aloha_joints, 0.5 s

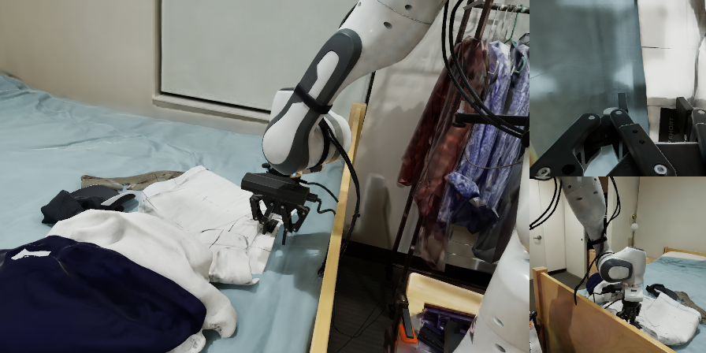R joints -20 17 -3 -141 3 157 62, 442 -188 45, -1 0 -100, 100 7 -1, 46. Camera 195 526 522, 35 -85 -40, -90 -42 11
[-0.345, 0.290, -0.047, -2.457, 0.047, 2.747, 1.084, 0.51]

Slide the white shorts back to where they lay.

[-0.338, 0.257, -0.050, -2.460, 0.042, 2.718, 1.094, 0.50]
